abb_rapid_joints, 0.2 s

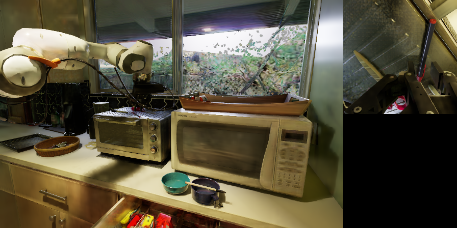R joints 0 33 -9 -58 29 102 -68, 774 14 293, 23 35 -91, -84 55 0, 30. Camera 33 -602 438, 86 48 -18, 48 -87 -1
MoveAbsJ [-0.1,32.9,-9.5,-58.0,28.7,102.2,-68.4], vmax, fine, tool0;
g_MoveTo 29.6;

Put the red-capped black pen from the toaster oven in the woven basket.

MoveAbsJ [0.3,31.3,-9.3,-61.5,29.0,104.2,-69.2], vmax, fine, tool0;
g_MoveTo 30.1;
